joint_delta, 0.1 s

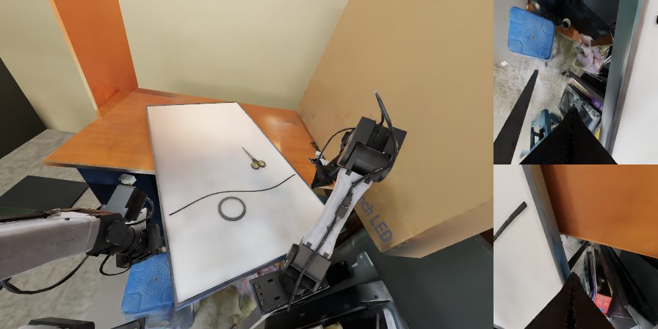R joints -51 129 99 -70 -17 -42, 284 -498 35, 13 31 -94, -16 -93 -33, 0. L joints -23 77 26 -23 13 -33, 189 104 5, 14 -31 -94, 10 -94 33, 0. Camera -77 15 566, 67 -34 -66, -33 -93 16

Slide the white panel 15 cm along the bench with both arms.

R502516487564494497500 L499498500502500496500
